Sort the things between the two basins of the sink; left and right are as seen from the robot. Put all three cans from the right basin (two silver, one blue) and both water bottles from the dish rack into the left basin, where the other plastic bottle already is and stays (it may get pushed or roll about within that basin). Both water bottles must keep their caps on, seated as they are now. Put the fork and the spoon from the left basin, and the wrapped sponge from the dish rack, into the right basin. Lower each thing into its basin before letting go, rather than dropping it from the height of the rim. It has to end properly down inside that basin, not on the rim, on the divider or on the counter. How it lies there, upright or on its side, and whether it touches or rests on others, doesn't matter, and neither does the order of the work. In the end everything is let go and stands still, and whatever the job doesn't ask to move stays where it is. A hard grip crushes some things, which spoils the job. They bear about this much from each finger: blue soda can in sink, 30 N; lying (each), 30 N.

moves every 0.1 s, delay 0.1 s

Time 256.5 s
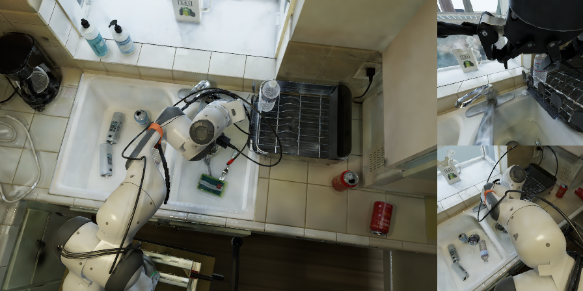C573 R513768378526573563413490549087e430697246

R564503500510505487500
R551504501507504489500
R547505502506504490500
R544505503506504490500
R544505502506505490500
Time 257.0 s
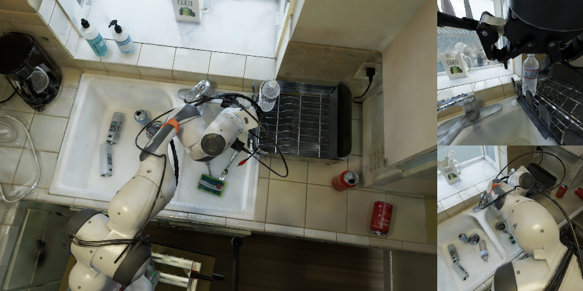C573 R528768378536563569414493551087e435700251

R541506501505505491500
R537509502504504492500
R534509503503504493500
R532509503502504494500
R531510503501504494500
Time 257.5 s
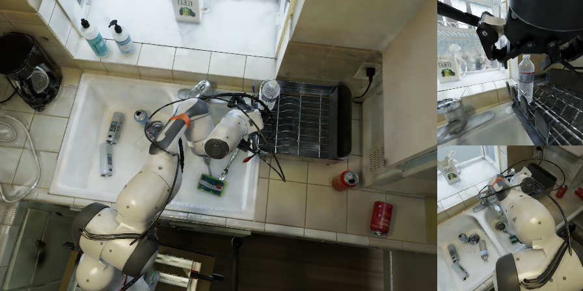C573 R535769379541557571415495553087e438702255

R529510502501504494500
R529510501501504495500
R528510500502504495500
R527509499501504496500
R524508497501503496500
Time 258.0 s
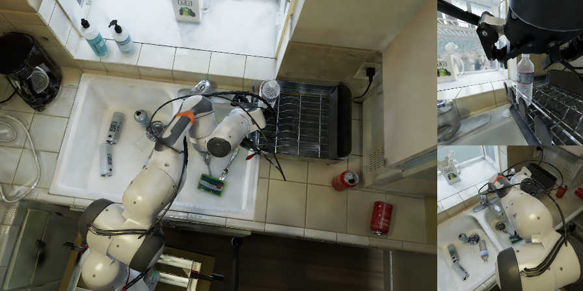C573 R537770381542556571415496553087e441704257

R522507496500503496500
R521507495500503496500e508507509
R520506494500504497500
R520507494500504497500
R517507496500503497500
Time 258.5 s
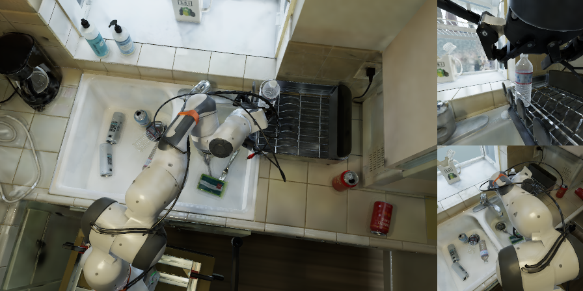C573 R540770381544555571416497554087e442705259

R511506498500502497500
R506503500
R502499501
R500497500
R499497499
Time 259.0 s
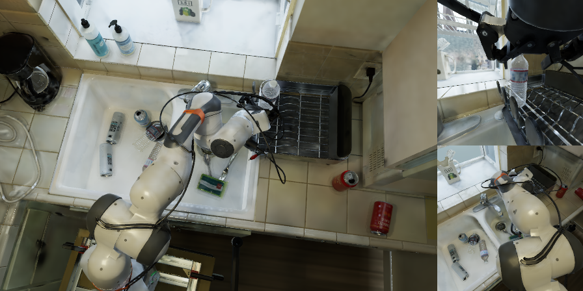C573 R544773381547554570417499556087e444707260

R498498498
R498499498
R498499498
R498499498
R498499498
R498499498
R498499498
R498499498
R498500498
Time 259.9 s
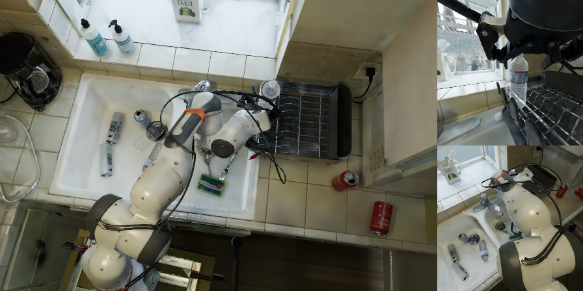C573 R544772381547553571417499556087e444707260

R498501498
R498501498
R498502498
R498502498
R498502499
hold
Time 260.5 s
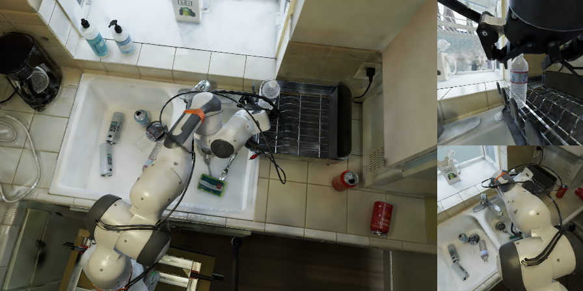C573 R544772381547553571417499556087e444706260

hold
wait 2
R504505508499500501500
R507510516498500501500
R513517526
R517524535497499501500
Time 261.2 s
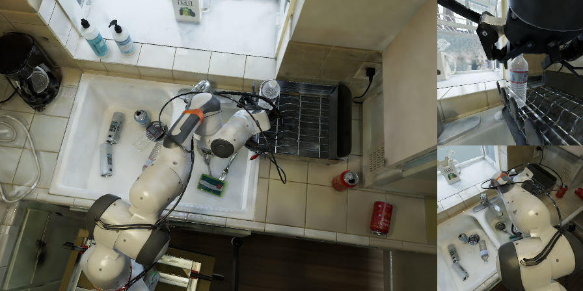C573 R544773381547554570417499556087e444708262

R523528541
R527529544
R527524541
R524520537
R518512529
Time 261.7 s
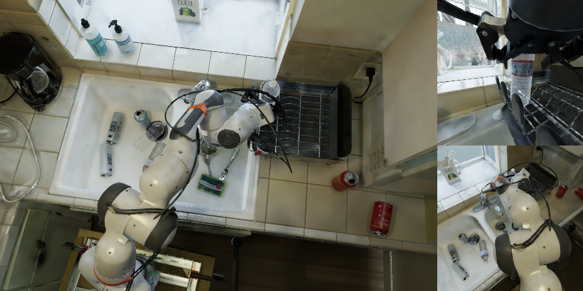C573 R549782390546557569417500556087e448714269

R513506523
R509502518501500499475
R507501515501499500475
R506501514500499500479
R505502513500499500489
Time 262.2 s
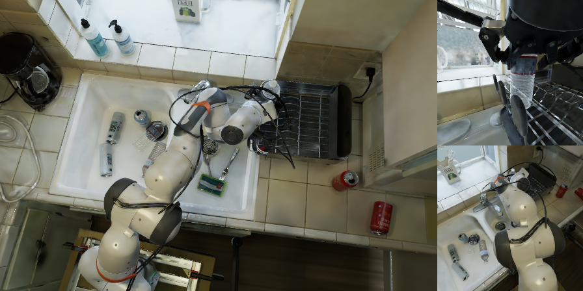C573 R551783393546556569417500556069e449717273

R505503511
R504503508
R502503505
R501503502
R500503499
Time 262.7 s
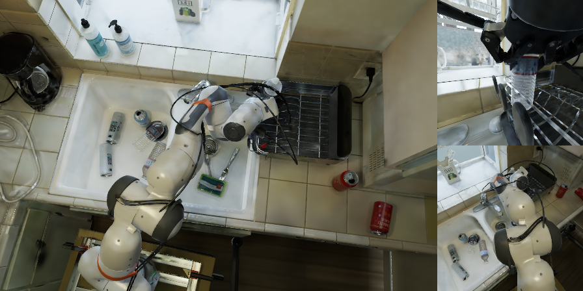C573 R552783397546555570417500555063e450719275

R499503498
R499503497
R499503497
R499493497
R499484497
R500466495499500499500
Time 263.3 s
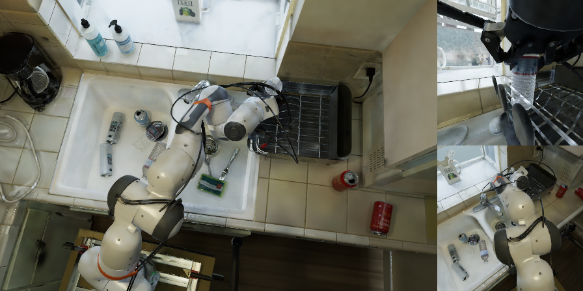C573 R553783397546556569416500555063e450720275

R500449493499499498500
R499441491498498497500
R498441489498497496500
R497457489499497497500
R497473492
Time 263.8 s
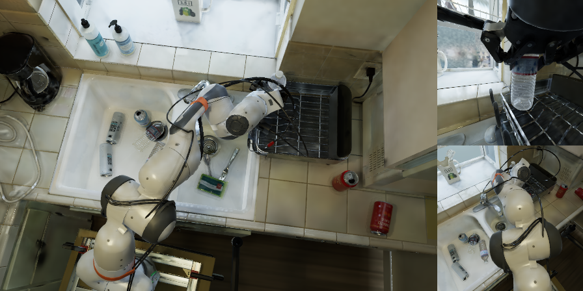C573 R554768395546557568415505553063e446716274

R496486494
R496491495
R496492496
R496492496
R496492496
R496492496
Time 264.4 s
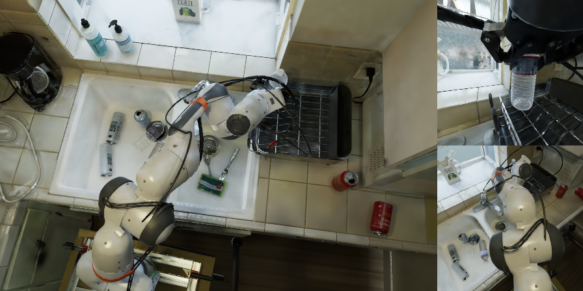C573 R554766395546557569415505553063e445715272

R496495496
R497498497
R497500498
R498502500
hold
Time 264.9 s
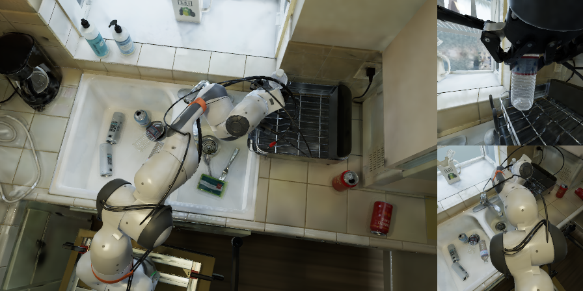C573 R553764393546556569415505552063e445713271

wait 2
R502499501
R502499501
R502499501
R502499501
R502499501
R502499501
R502499501
R502499501
R502499501
R502499501
R504489495498499498500
R505480490496497496500
R505472478491493493500
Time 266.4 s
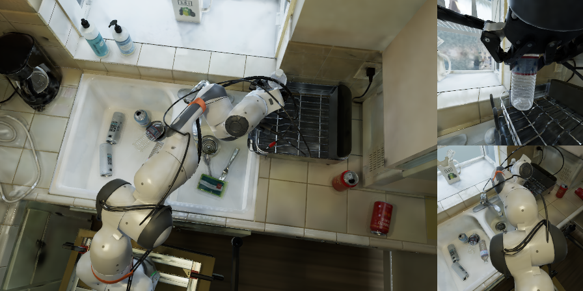C573 R553764393546556569415507552063e444713270

R502469468486489491500
R493477459482486493500
R484485453480485494500
R472496451479486498500
R463502452480488501500
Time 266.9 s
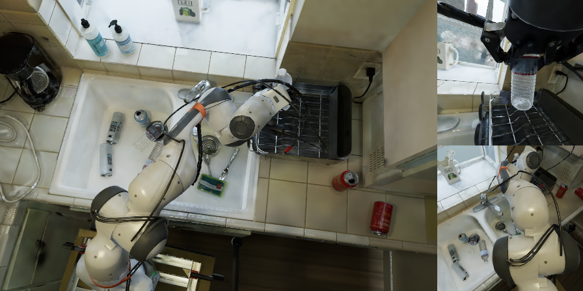C573 R555752382545562565411526536063e442707262

R455506455481490505500
R450507458483491507500
R447507461485493509500
R447508462486496510500
R447508464487497511500
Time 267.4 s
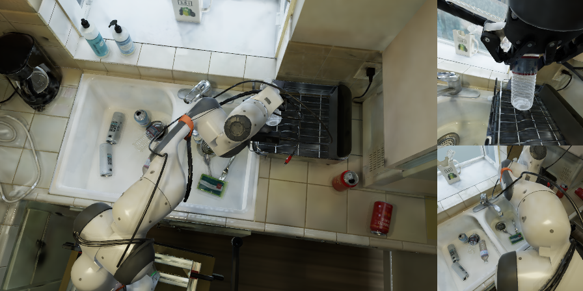C573 R543752372536574557407529521063e437701251

R447509465488498511500
R447509466488499511500
R447510467488500511500
R446510469488500511500
R446511470489500511500
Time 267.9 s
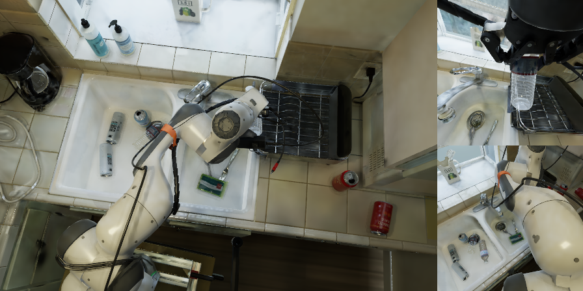C573 R526753363525584548403522512063e431697242

R447511471489501511500
R448512471489501510500
R448513471488501509500
R449514472488501509500
R449515472488502508500
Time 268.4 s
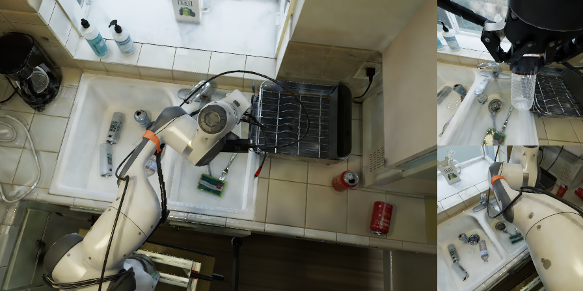C573 R507756355514592537401512507063e427695234

R450516473488502508500
R451517473488502507500
R451518473488502506500
R452520473488502505500
R453521474488502505500
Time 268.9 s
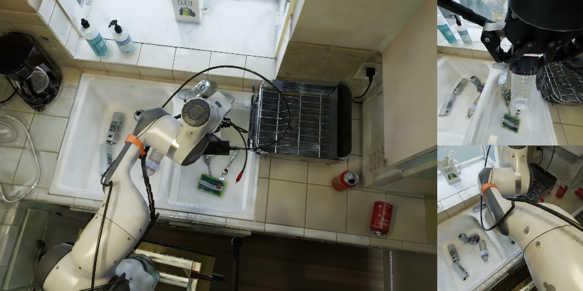C573 R490761350506597525400505504063e424694230

R454522474487502505500
R455523475487502504500
R456524476487502503500
R456525477487502503500
R457526478488502502500
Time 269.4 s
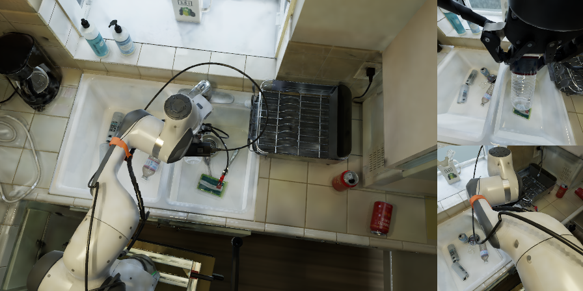C573 R475768345501599514400501502063e422694228

R459527478488502502500
R460528479488502501500
R461528479488502501500
R462529481488502500500
R463530482488502500500
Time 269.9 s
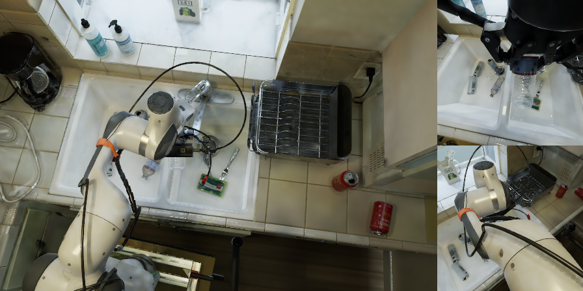C573 R458779341498600501400498500063e420694228

R464532484488502500500
R465533486488502500500
R466535489488503499500
R467536490488503499500
R468536492488503499500
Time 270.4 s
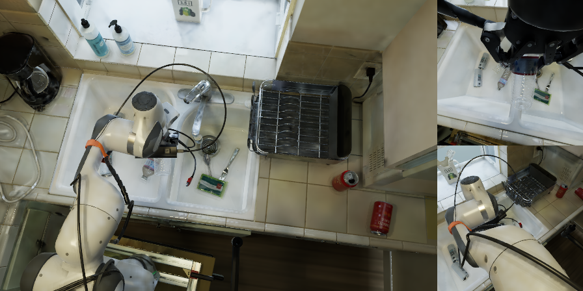C573 R445789339497600492400497498063e419694231

R469536493489502499500
R470537494489502499500
R470538495490502499500
R471539497491503498500
R471539498491503498500
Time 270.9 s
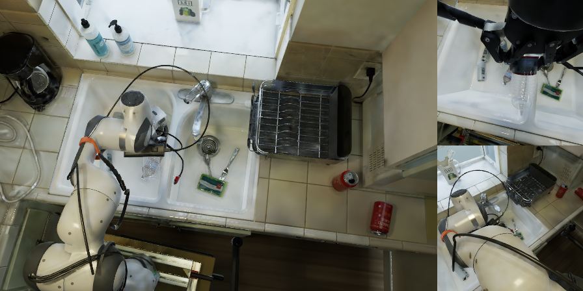C573 R431804337496598480400496497063e419695240

R472540500492503498500
R472541502492503498500
R473542503492503498500
R474542504492502498500
R475542506493502497500
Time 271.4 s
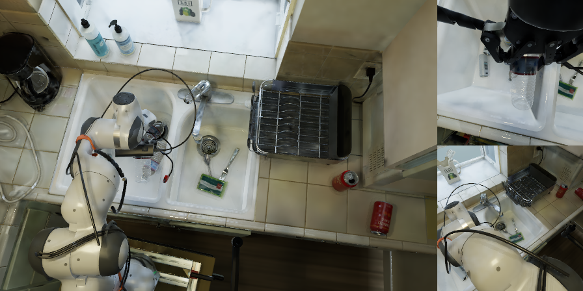C573 R420818337497596471400495497063e420698250

R475542508493502497500
R476542508493502497500
R477543509492502496500
R479544509492502496500
R480545510493502495500e491525545
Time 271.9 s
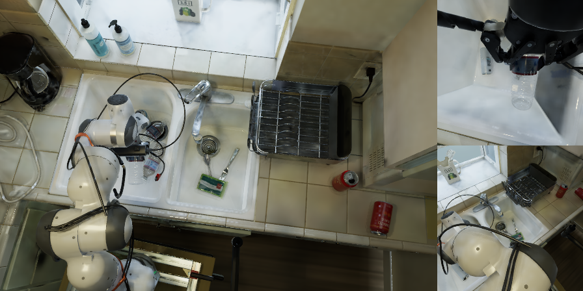C573 R410832338497593464400495496063e419703262

R480546510493502495500e489527545
R481546510493502495500
R482546510493502495500
R484547510493502495500
R486548509493502495500
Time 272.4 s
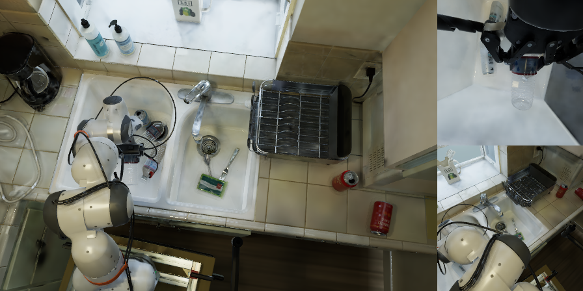C573 R401848339498590457400496496063e417711276

R487549509493501495500
R489550508494501495500
R490550508495501494500
R495538507496501494500
R498534506497501494500
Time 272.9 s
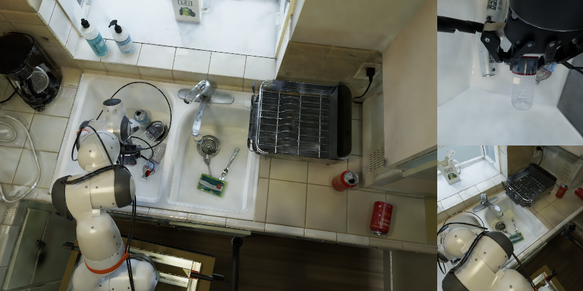C573 R395862340498587451400495495063e415721286

R500530505497502494500
R501528505498502494500
R502525504498502494500
R503523503499501494500
R504520502499501494500
